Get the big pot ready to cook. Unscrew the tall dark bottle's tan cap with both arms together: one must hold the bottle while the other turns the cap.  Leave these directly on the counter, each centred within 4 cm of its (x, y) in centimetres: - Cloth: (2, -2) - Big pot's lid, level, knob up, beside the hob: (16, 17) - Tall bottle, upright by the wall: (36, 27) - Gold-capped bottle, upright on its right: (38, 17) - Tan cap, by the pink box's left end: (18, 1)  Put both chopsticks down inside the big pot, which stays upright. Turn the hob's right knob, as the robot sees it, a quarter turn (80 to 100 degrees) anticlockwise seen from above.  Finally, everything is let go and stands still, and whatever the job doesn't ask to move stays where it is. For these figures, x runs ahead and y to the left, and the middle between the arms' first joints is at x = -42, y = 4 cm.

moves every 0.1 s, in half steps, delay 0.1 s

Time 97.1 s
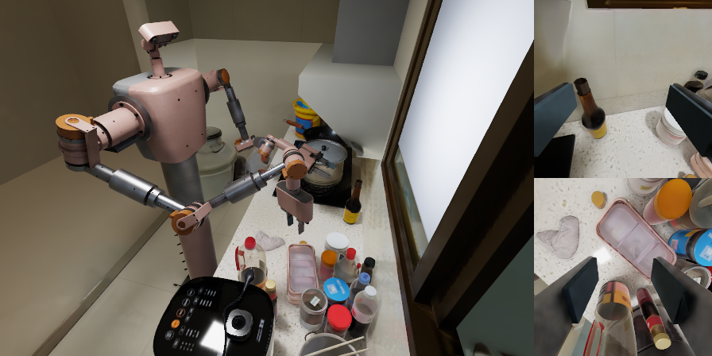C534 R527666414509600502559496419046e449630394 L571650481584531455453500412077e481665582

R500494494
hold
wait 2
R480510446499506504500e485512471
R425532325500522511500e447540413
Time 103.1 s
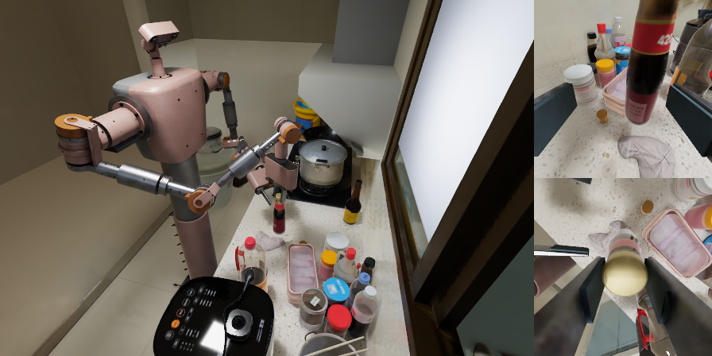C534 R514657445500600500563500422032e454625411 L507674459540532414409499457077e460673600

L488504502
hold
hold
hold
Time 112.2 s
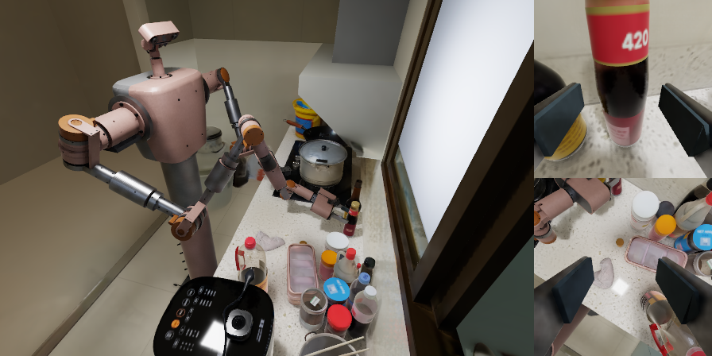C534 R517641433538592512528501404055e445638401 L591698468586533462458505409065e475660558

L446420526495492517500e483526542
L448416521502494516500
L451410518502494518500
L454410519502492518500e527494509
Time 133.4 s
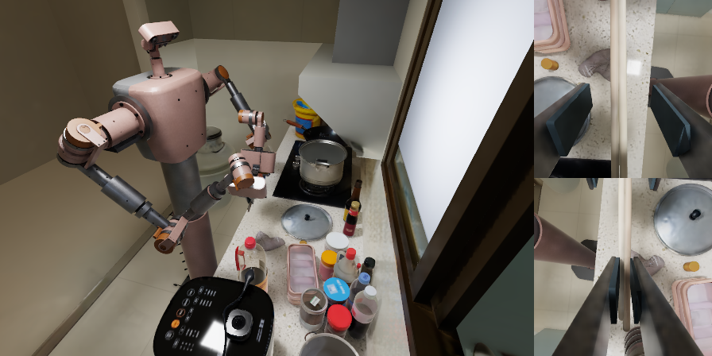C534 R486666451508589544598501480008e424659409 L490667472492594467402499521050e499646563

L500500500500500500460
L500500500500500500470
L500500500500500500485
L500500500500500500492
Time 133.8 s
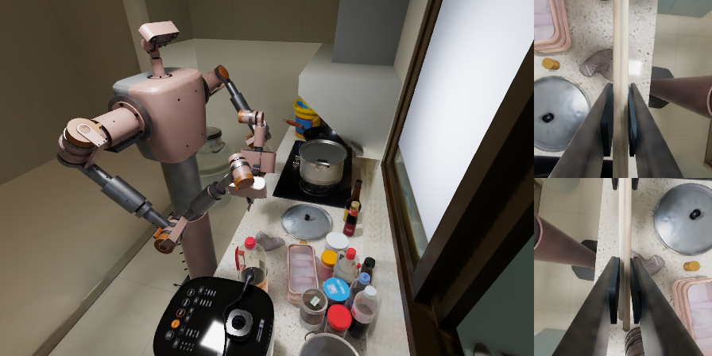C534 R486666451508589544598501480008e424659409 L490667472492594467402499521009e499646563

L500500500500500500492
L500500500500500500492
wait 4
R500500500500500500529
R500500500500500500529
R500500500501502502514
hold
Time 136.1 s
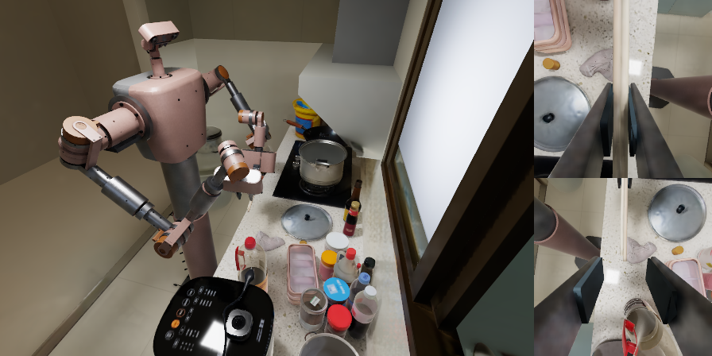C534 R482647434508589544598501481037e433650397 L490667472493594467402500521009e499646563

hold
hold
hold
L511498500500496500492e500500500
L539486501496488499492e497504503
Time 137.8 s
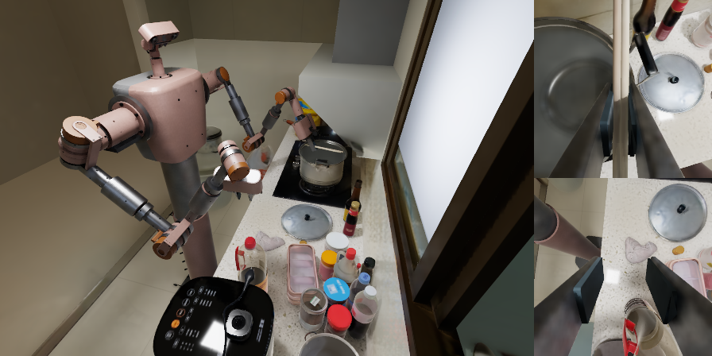C534 R482647434508589544598501481037e433649396 L564654545545587479457500410009e488658574

L505516618499460504492e484512510
L500510570499476503492e491506505
L500504528500490500492e497502503
L500502506
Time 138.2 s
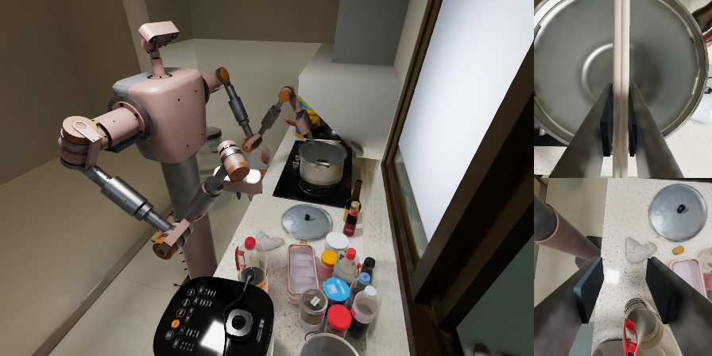C534 R482647434508589544598501481037e433649396 L564656561547587488476500403009e486660576

hold
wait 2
L504510499501500504492e502498499
L511536496504502511492e504498501
L521570492506502521492e505496502
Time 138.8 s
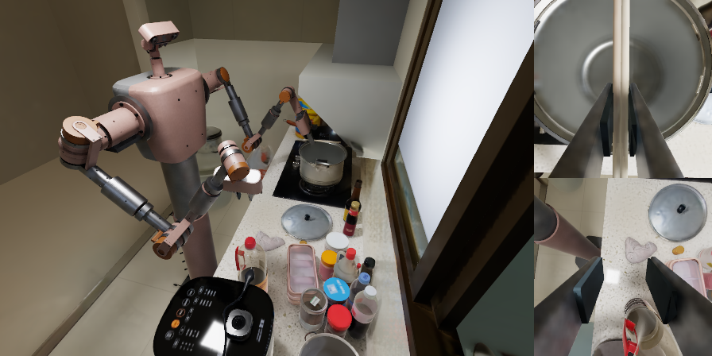C534 R482647434508589544598501481037e433649395 L566662561541590490475500403009e486660576

L523598494508500527492e506496504
L519616495509500531492e506496506
L510622498508500533492e508496505
L501614502507498531492e508496504
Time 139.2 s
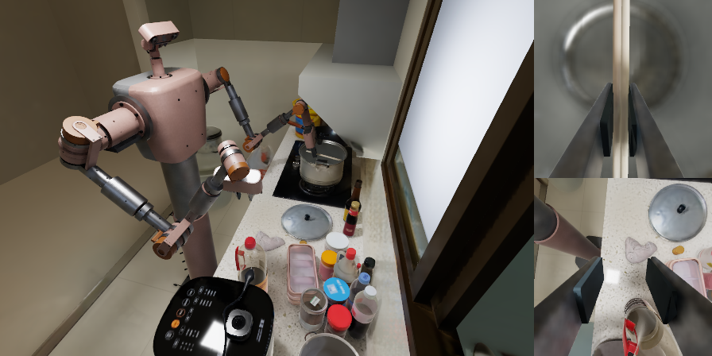C534 R482647434508589544598501481037e433649395 L569683560523597494475500403009e487659577

L495592504505498526492e505496502
L493558505504500516492e503498501
L497524503e501500502
L500504500
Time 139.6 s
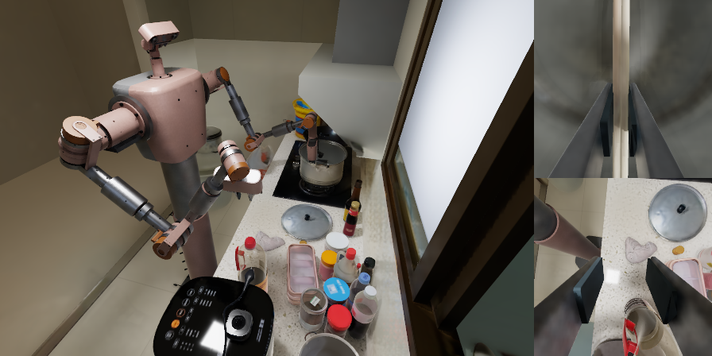C534 R482647434508589544598501481037e433649395 L568696561511599497476500403009e488659577

hold
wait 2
L502516499e496504501
L506544498e489508504
L506548498e487508505
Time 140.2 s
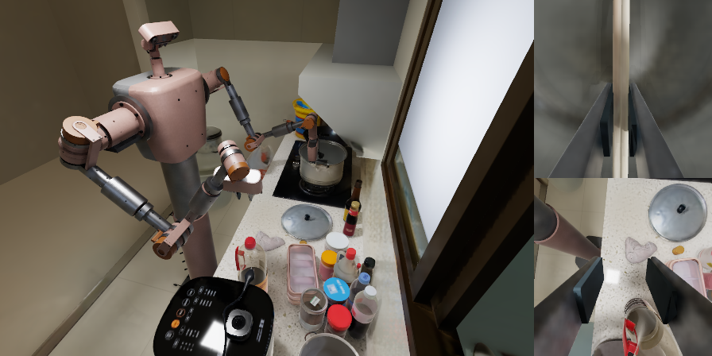C534 R482647434508589544598501481037e433649395 L570700560513599497476500403009e487659578

L498528501e492506503
L498508501
hold
hold
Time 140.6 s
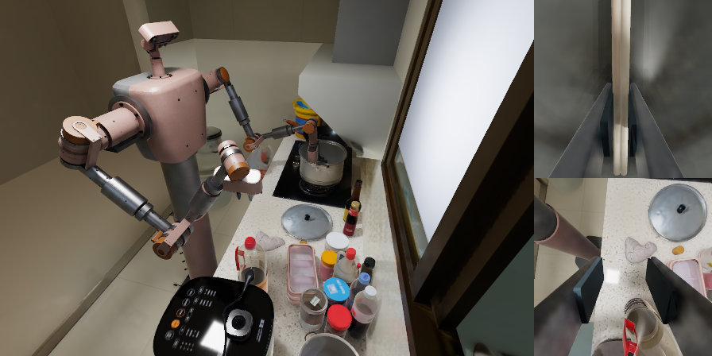C534 R482647434508589544598501481037e433649395 L570702560512599497476500403009e486660578

hold
L498502501500500500528
L498502501500500500528
L500500500500500500513
hold
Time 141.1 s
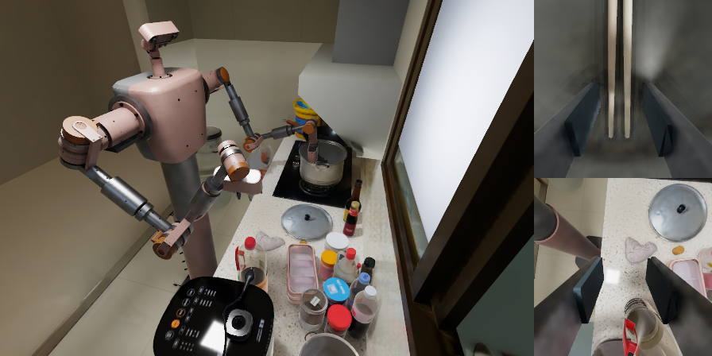C534 R482647434508589544598501481037e433649395 L569703560512599497476500403036e486660578

hold
hold
L502474499499500496500
L506450500497500492500
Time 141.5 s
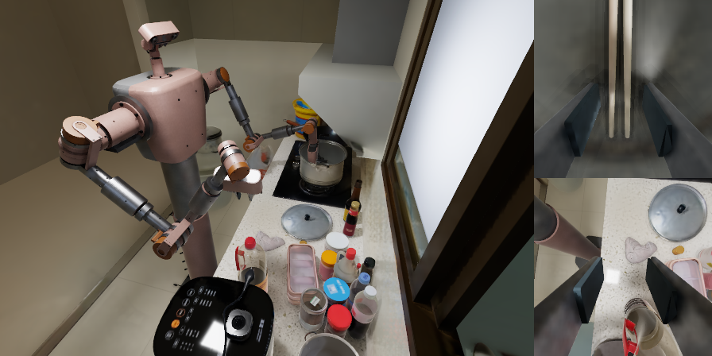C534 R482647434508589544598501481037e433649395 L569701560512599497476500403036e486660578

L508422497495500487500
L508402497496500482500e512494517
L500394500494500479500e508498523
L491394503496502476500
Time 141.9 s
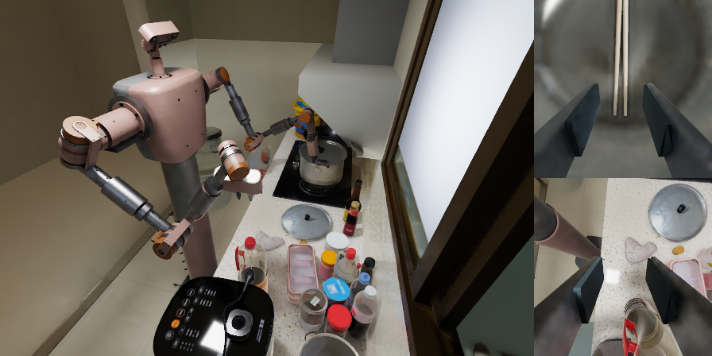C534 R482647434508589544598501481037e433649395 L570683560524597494476499403036e488659579

L480398514495500481500
L474402522496500484500
L466422547498504494500
L459436568501506504500e530482536
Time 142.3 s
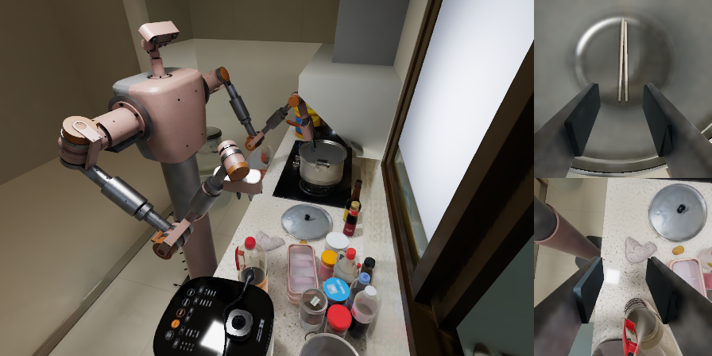C534 R482647434508589544598501481037e433649395 L563662567532594491473500404036e491657583

L466452564502502506500e529482532
L476462551501502504500
L488480526
L498494507
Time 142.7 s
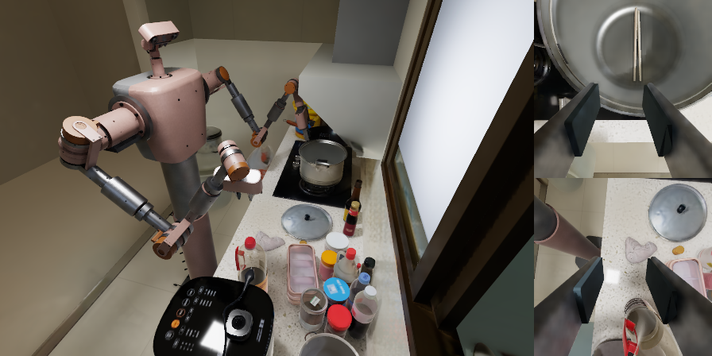C534 R482647434508589544598501481037e433649395 L559656576529595492473500404036e494655587

hold
hold
L489518546503500509500e496504525
L462552648509500524500e487510581
L435560718510496535500e476510622
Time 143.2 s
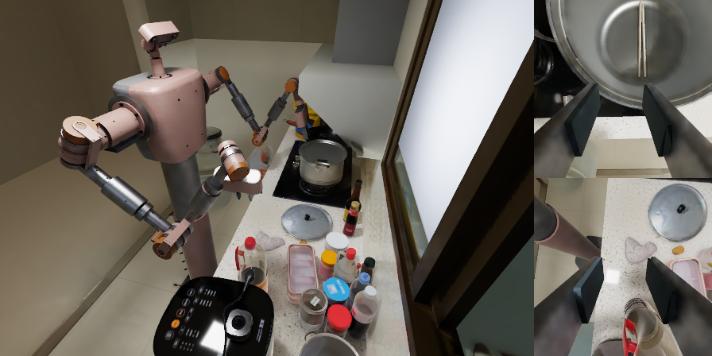C534 R482647434508589544598501481037e433649395 L555660588522597493469500405036e494655593

L438538680506494528500e478504602
L471512583502496510500e490500548
L494502519
hold
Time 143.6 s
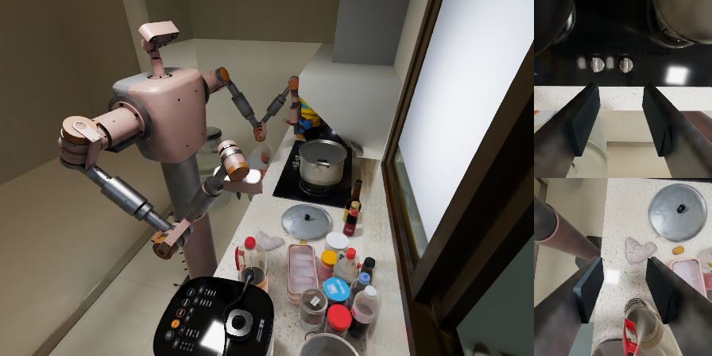C534 R482647434508589544598501481037e433649395 L547665612510599497473499404036e491656607

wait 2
L504514499e496504499
L514548493501500504500e482514498
L522592490501500508500e464526496
L519632489502500510500e449534495
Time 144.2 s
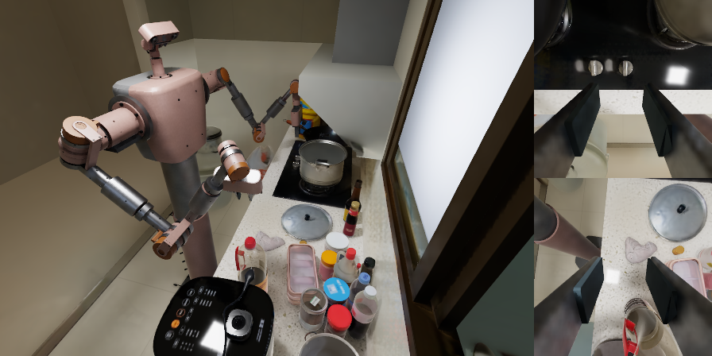C534 R482647434508589544598501481037e433649395 L551674611508600497472499404036e486659607

L510658488502500510500e437540495
L497668491503502509500e435538496
L481660494503502509500e437532497
L473632497503502509500e448524498
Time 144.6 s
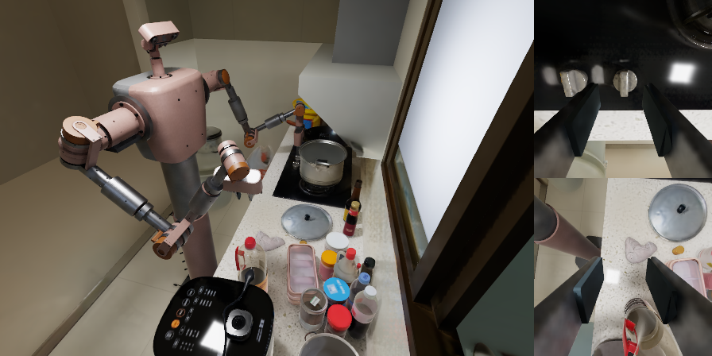C534 R482647434508589544598501481037e433649395 L551711609502600499472499404036e475666606

L480584499502500506500e470514498
L489534500e487506498
L496506501
L500500500
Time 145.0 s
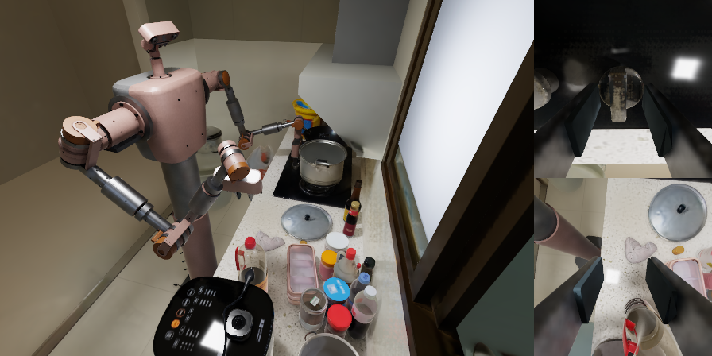C534 R482647434508589544598501481037e433649395 L549718608500600499471499404036e470668605

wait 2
L503500501500500500495
L504500501500500500495
L506500500500500500490
L504500501500500500490
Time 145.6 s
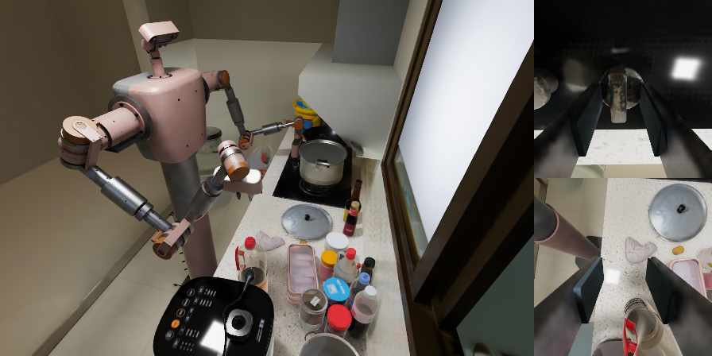C534 R482647434508589544598501481037e433649395 L549719608499600499472499404025e470668605

L502500499500500500490
L500500500500500500490
L500500500500456500490
L500500500500410500492
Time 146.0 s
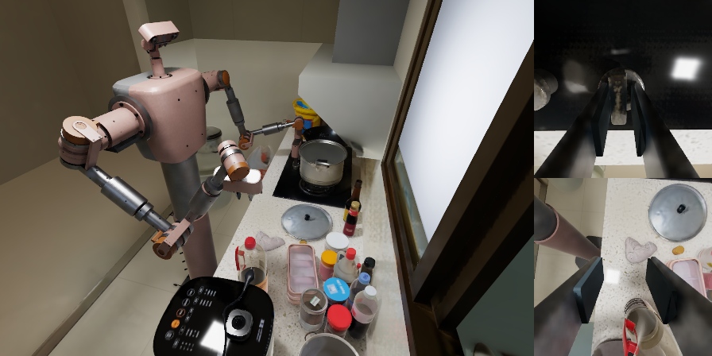C534 R482647434508589544598501481037e433649395 L549719609500600500486500401012e471668602

L501500496500400500494
L501500496498400501495
L501500497498400501495
L501500496500400500505
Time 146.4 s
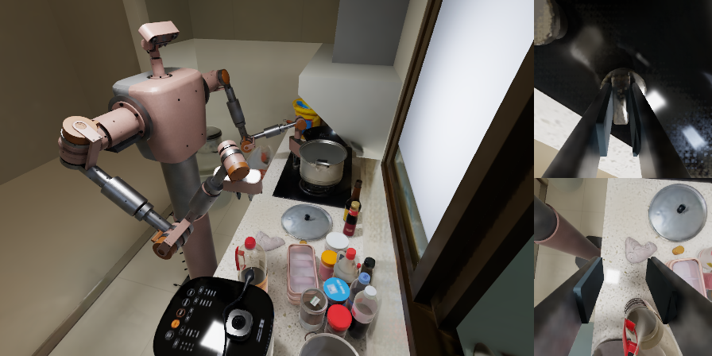C534 R482647434508589544598501481037e433649395 L549719609499600500568500426012e474667586

L503500497500400500500
L503500497499400498500e514484450
L502500495499446498500e505494479
L501500497500492500500
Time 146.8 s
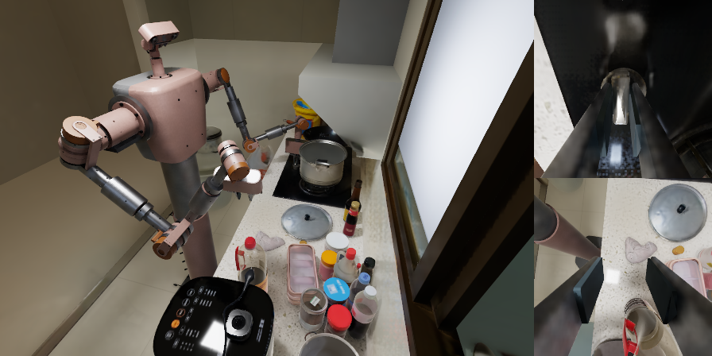C534 R482647434508589544598501481037e433649395 L548719609499600500596501471012e476665577

hold
hold
L503500501500500500524
L503500501500500500524
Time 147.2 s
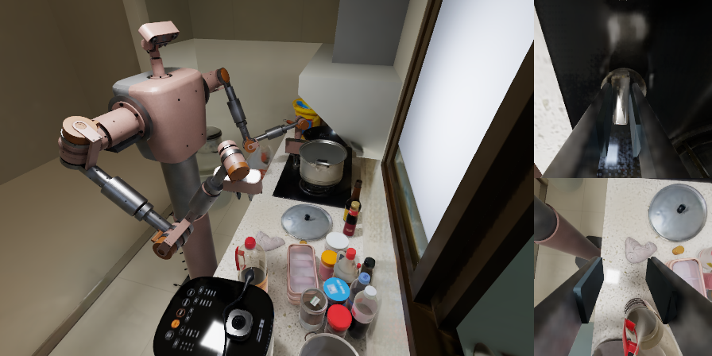C534 R482647434508589544598501481037e433649395 L549719609499600500596501471032e476665577

L500500500500500500508
hold
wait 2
L500474500
L498448501
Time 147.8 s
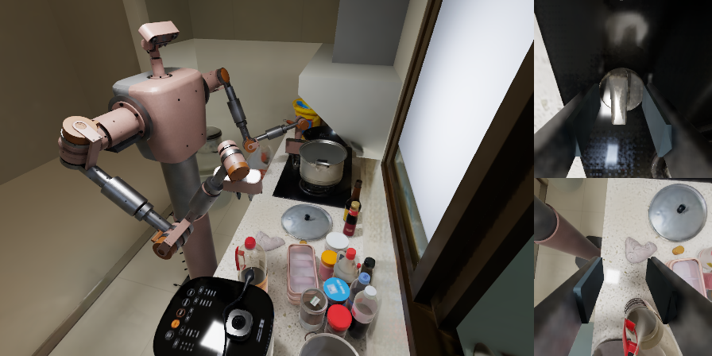C534 R482647434508589544598501481037e433649395 L549717608499600499596501471036e477664577

L493420505
L488402507e519492518
L488414507e516494522
L488432507
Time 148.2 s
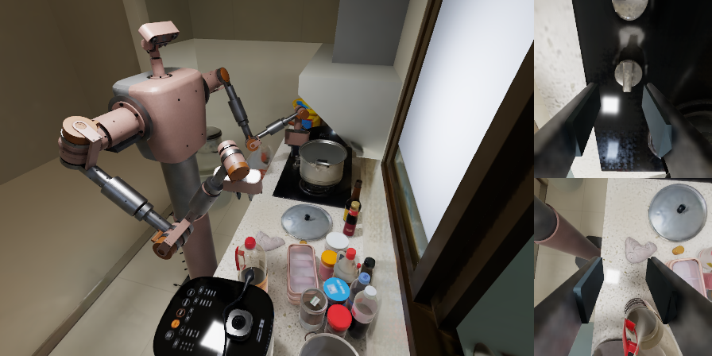C534 R482647434508589544598501481037e433649395 L546699610499600500596501472036e481663578

L495464504
L500490500
hold
hold
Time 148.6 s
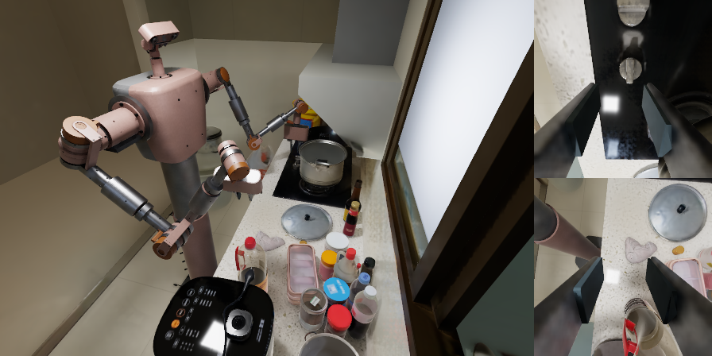C534 R482647434508589544598501481037e433649395 L545695610499600499596501471036e482662579

hold
hold
hold
hold
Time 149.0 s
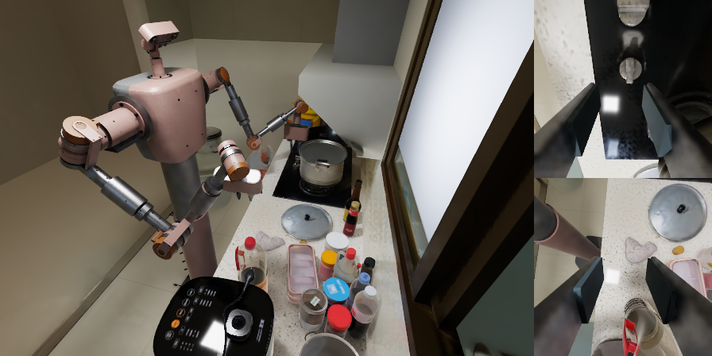C534 R482647434508589544598501481037e433649395 L545695610499600499596501471036e482662579

hold
hold
hold
hold
